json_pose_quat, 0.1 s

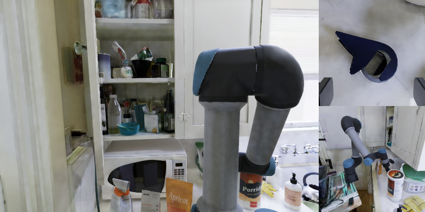R 373 -233 114, 21 -22 -95, -39 -91 12, 75. Camera -148 424 609, 85 -52 -11, -53 -85 -1
{"arm": {"position": [0.373, -0.233, 0.114], "rotation": [0.087, 0.970, -0.191, 0.123], "gripper": 0.075}}

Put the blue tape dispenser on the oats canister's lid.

{"arm": {"position": [0.380, -0.244, 0.072], "rotation": [0.094, 0.966, -0.210, 0.120]}}
